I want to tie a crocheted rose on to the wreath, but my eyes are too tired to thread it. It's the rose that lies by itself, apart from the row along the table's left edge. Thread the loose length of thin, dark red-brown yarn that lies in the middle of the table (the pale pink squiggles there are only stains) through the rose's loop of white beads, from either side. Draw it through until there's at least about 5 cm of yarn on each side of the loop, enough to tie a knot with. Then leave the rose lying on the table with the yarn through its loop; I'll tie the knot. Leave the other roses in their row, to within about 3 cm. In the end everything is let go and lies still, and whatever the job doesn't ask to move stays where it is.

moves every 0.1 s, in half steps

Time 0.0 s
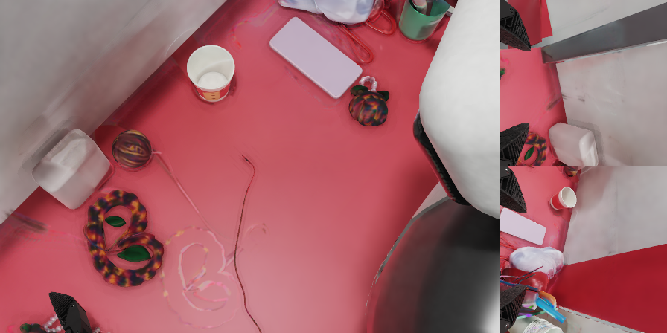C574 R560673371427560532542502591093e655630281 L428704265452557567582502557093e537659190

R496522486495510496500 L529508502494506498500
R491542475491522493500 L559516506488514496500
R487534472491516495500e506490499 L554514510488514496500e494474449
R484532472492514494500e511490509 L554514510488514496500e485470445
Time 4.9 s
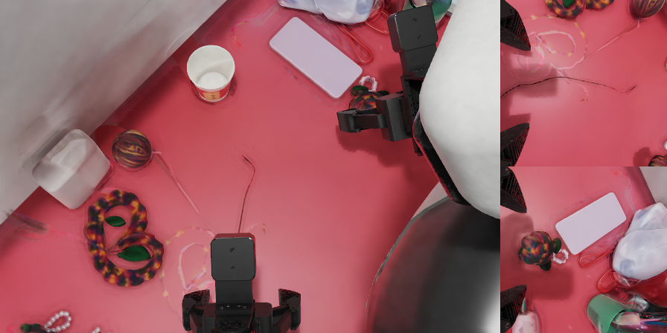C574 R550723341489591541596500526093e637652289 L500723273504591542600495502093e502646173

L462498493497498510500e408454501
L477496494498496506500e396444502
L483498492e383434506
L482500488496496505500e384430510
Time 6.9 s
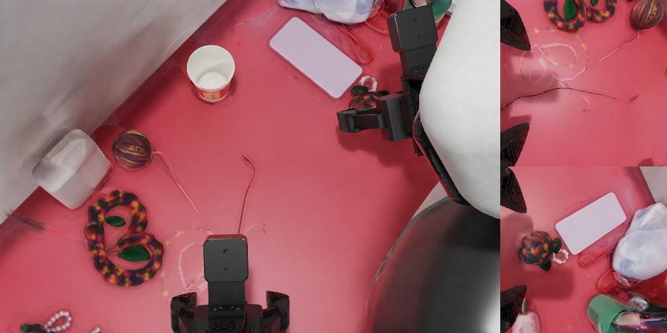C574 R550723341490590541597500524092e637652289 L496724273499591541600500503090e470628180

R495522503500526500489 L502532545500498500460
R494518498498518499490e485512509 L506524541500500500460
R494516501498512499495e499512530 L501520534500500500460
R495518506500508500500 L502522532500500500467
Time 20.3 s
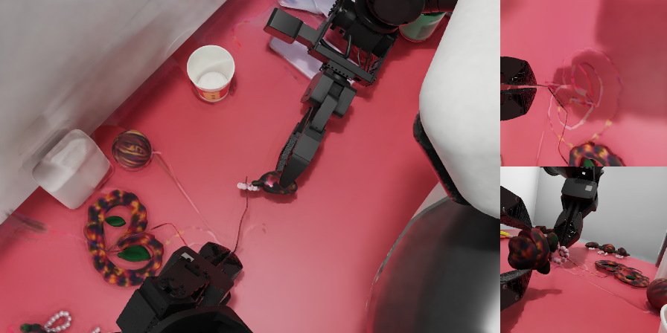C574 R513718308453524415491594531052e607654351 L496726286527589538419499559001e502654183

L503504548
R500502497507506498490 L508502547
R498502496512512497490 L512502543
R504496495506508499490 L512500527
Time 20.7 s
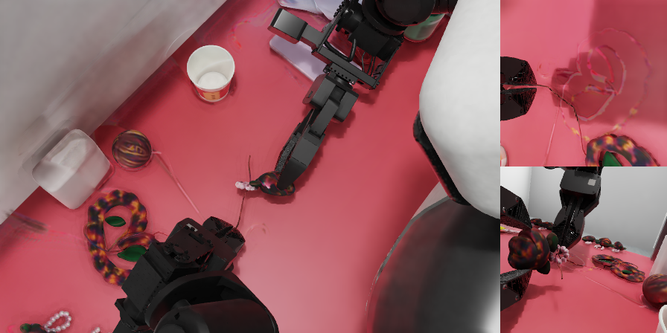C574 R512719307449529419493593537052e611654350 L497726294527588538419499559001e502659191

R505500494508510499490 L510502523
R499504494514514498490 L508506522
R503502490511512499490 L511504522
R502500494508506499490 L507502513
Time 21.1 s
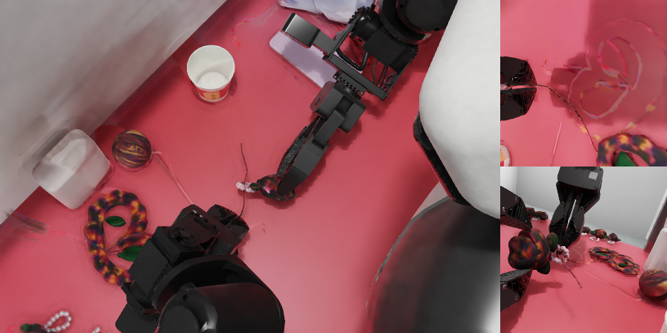C574 R512720306443536426498589545052e618654347 L498727298527588538419499559001e502660195

R501502496508508499490 L507504511
R500504497510512497490 L503506510
R505504491508510496490 L504506508
R503502492510508497490 L503506510
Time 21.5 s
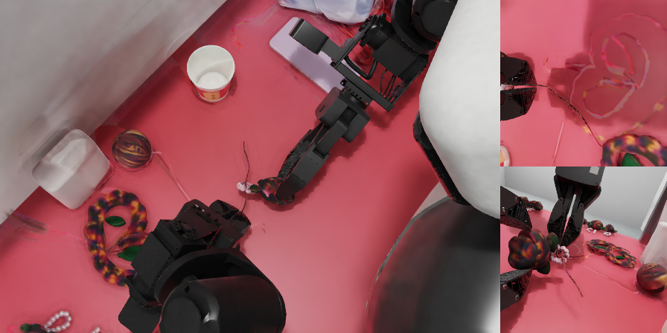C574 R512722306440542432502586551052e622654344 L499728300527588538419499559001e502661197

R501498496506506499490 L503504505
R501500496506506499490 L502504504
R500506497511510496490 L502508504
R501504493508508496490 L502506504
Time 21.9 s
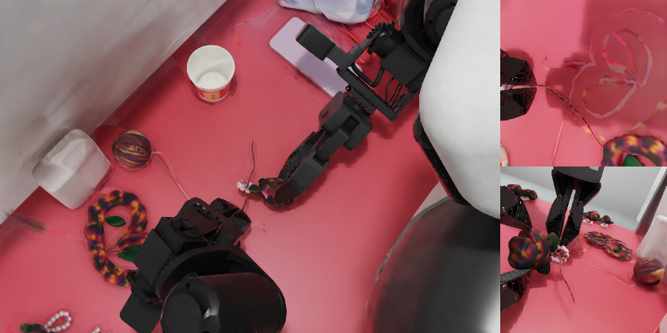C574 R512723305437548440508582557052e626653341 L499729301527589538419499559001e502662198

R501498493 L503502502
hold
hold
hold
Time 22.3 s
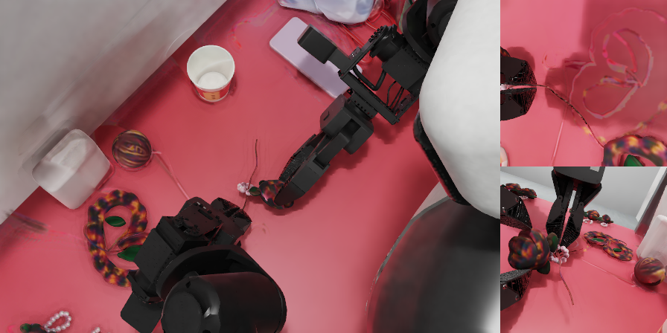C574 R512723305436549440508581558052e626654340 L499729301527589538419499559001e502662198

hold
hold
hold
hold
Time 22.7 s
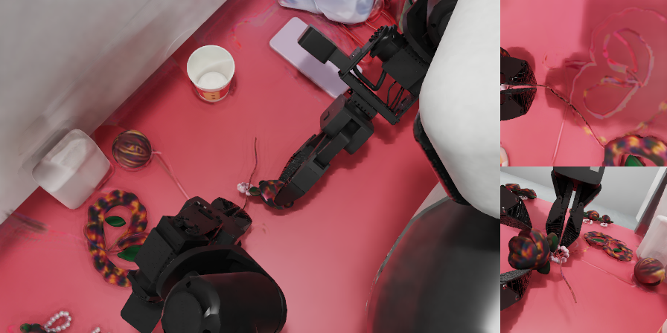C574 R512723305436549440508581557052e626654340 L499729301527588538419499559001e502662198

hold
hold
hold
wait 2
L498500499500500500514
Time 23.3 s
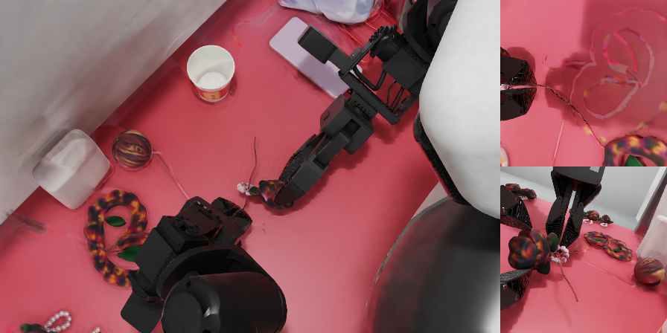C574 R512723305436549440508581557052e627654340 L499729301527588538419499559001e502662198

L498498499500500500514
R500502500508500499490 L493486492500500500511
R502502501517500495490 L490474487
R503504500525500491490 L478460473
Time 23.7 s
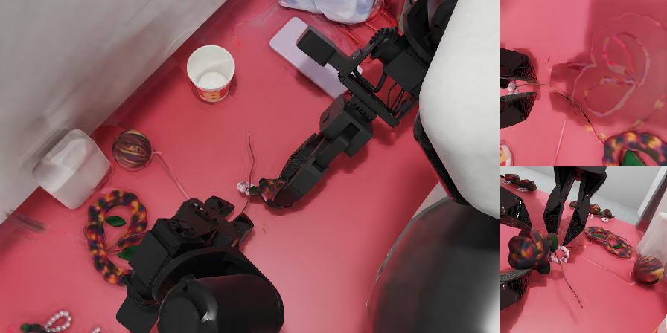C574 R512724305437556446511575565052e627653340 L498726299528588538420500560014e501661196

R504506501529500490490 L471452459
R502502497521498493490 L472464468
R501502498519498495490 L470472464
R504508501523500493490 L466472450e475466452
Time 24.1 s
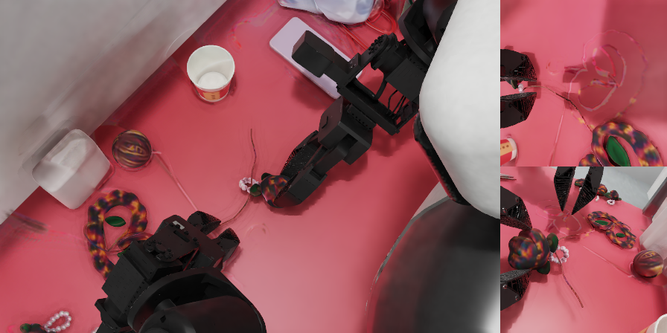C574 R513725307441567455515564576052e628653339 L494719293528588538420500560014e499657190

R504506495523500493490 L457470445e471460449
R505510497525498491490 L454474445
R502510497525498491490 L460480448
R500508497522498492490 L465486454
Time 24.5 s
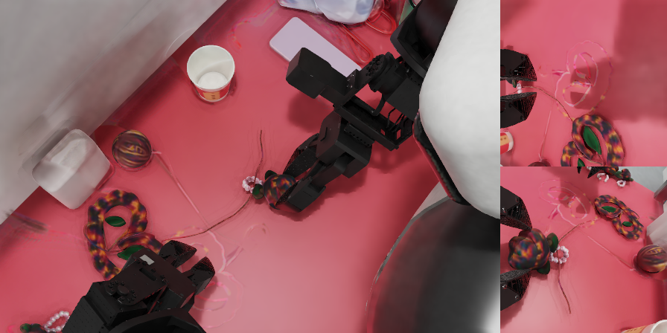C574 R514727307446579471519545587052e627656336 L485714281528588538420500560014e495649180

R499502494511498496490 L479492475
R498504499512498497490e492512481 L482494481
R500510503519500495490e489514476 L485494478
R498504496517500495490 L481494475
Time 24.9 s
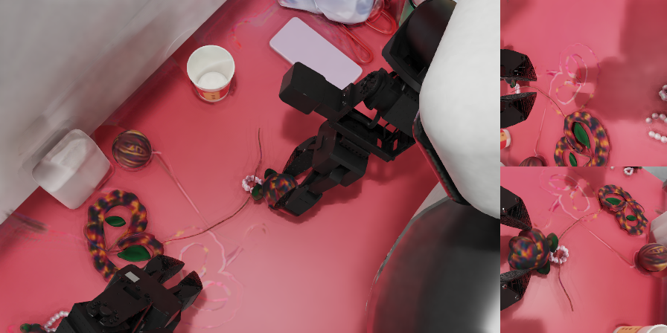C574 R514729307449584480520534592052e624658332 L482713277528588538420500559014e495646176

R502506494514498496490 L485496480
R500504497510498497490 L488498486
R500506497517498495490 L493498492
R499510502525500491490 L497500498
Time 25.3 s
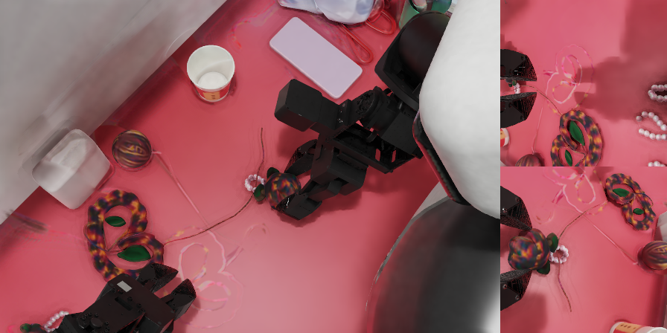C574 R515731308453588491522522595052e622660329 L480713275527588538420499559014e495645174

R496508492522498492490
R495502493511498496490
R498506496512500497490
R502512501521500493490
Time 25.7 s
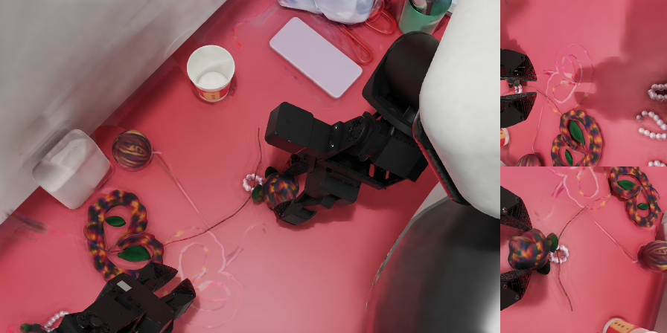C574 R514732308456590502522508597052e618662325 L480713275527588538420499559014e495645174

R502512491522498492490
R499506494514498496490
R499504494
hold
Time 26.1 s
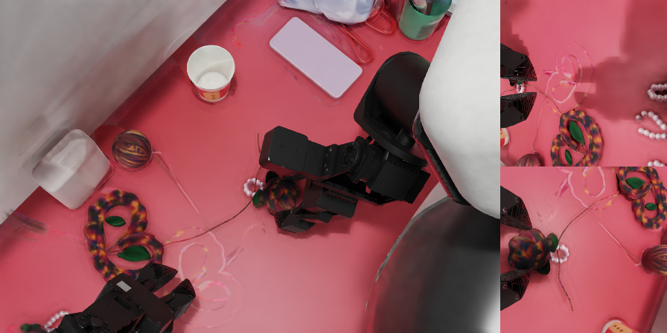C574 R514733307458591509522500598052e616664322 L480713275527588538420499559014e495645174

hold
hold
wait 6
R500498500500500500527
R500498500500500500527
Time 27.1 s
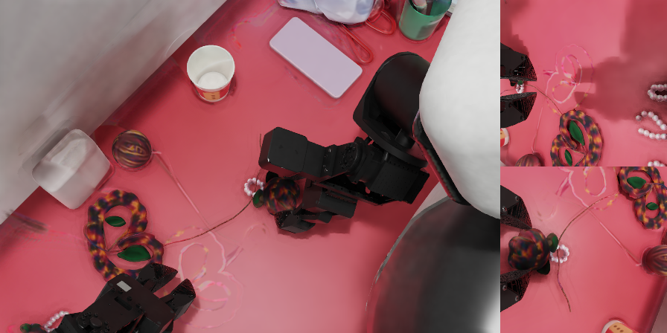C574 R514733307459591509521500598060e616664322 L480713275527588538420499559014e495645174

R507478498500500500523
R515458497500500500511
R524438499
R533430506
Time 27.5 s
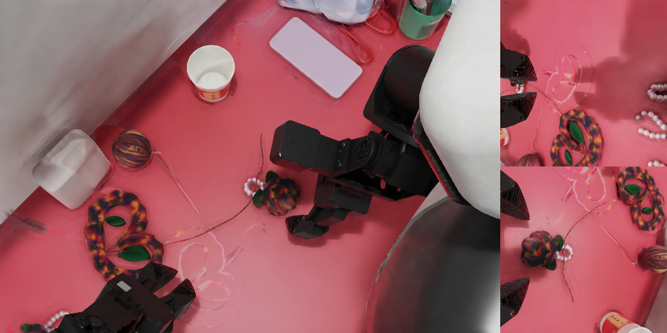C574 R519724307459591509521500598077e619663321 L480713275527588538420499559014e495645174

R541440522e535484523
R547456537e545474549
R548470546
R527480527
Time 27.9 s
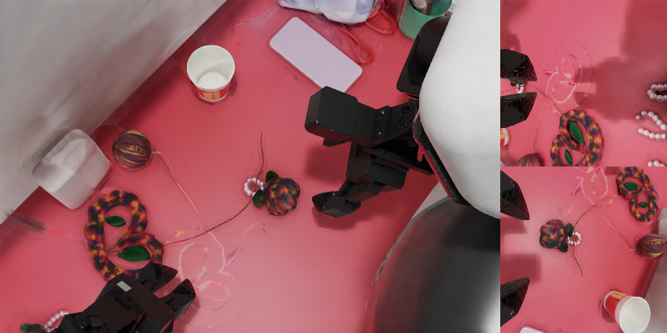C574 R527715313459591509521500598077e626659327 L480713275527588538420499559014e495645174

R523488523
R525490523e528472548
R526492526e527468552
R522494520
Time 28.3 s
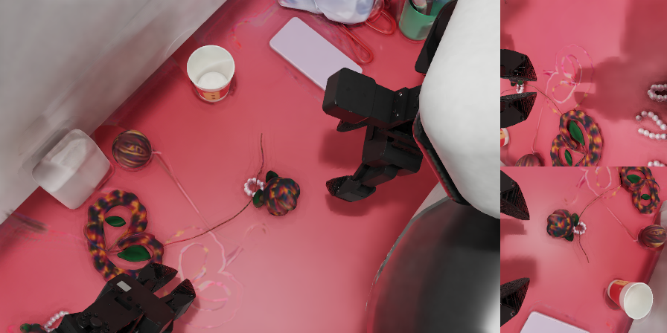C574 R531714317459591509522500598077e631654333 L480713275527588538420499559014e495645174

R514494514
R511496512
R511496509
R509496507
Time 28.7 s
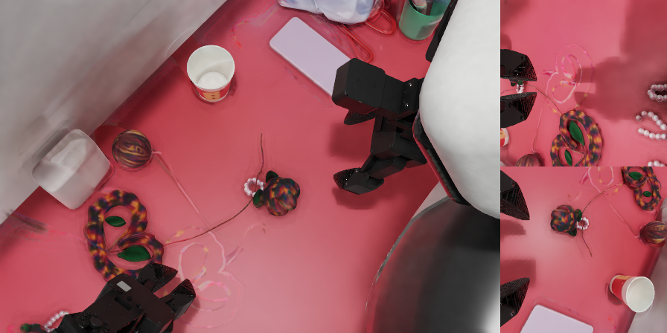C574 R534713320459591509521500598077e634651336 L480713275527588538420499559014e495645174

R508496509
R507496508e508486516
R508496506e508486516
R508496503
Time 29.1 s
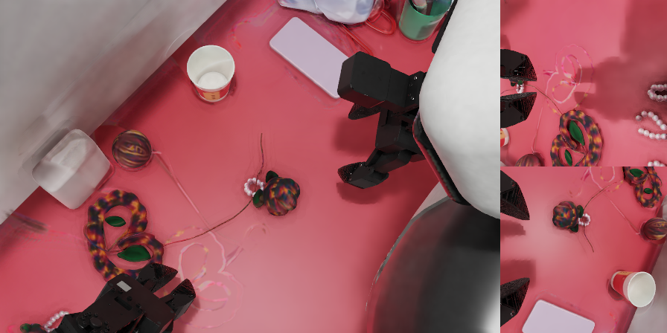C574 R535713321459591509521500598077e635649338 L480713275527588538420499559014e495645174

R503496500
hold
hold
hold
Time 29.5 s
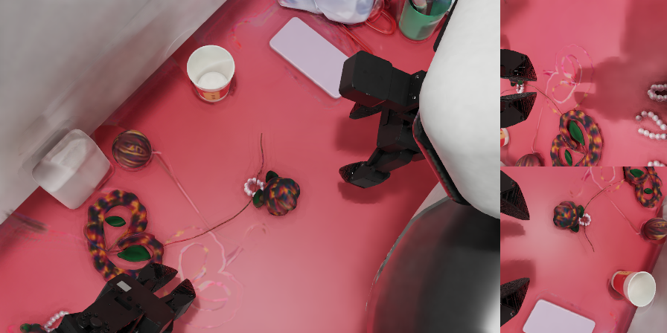C574 R536713321459591509521500598077e636649338 L480713275527588538420499559014e495645174

hold
hold
hold
hold
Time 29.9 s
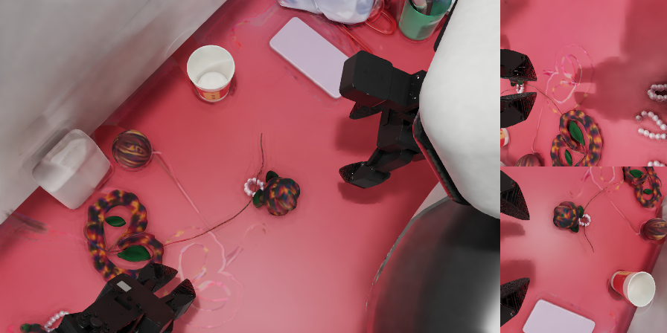C574 R536712321459591509521500598077e636649338 L480713275527588538420499559014e495645174

hold
hold
hold
hold
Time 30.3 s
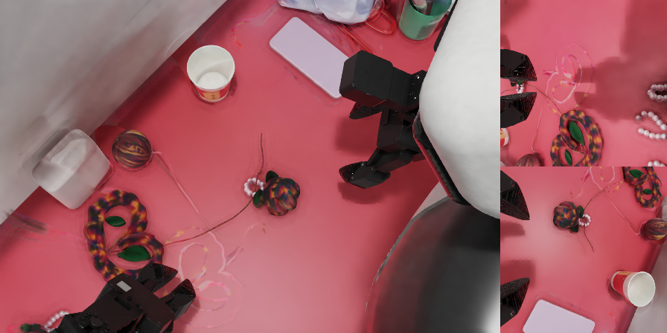C574 R536712321459591509521500598077e636649338 L480713275527588538420499559014e495645174

done
